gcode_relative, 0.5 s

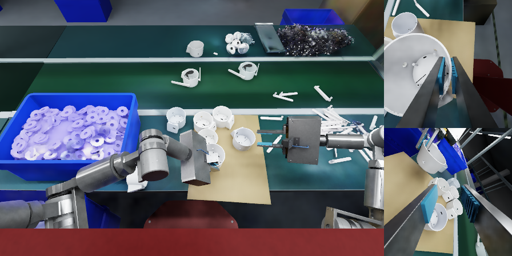R 363 -239 186, 24 91 -35, 69 9 71, 36. L 279 -80 133, 8 -57 -82, -100 -7 -5, 8. Base. Head 0 58. Camera 59 1 735, 53 0 -85, 0 -100 1

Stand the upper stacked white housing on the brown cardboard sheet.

T1 G91 G1 X0.0 Y0.0 Z0.0 A0.0 B0.0 C0.0 S36.2
T2 G91 G1 X-21.5 Y-11.1 Z-63.7 A0.1 B0.6 C-2.8 S0.0
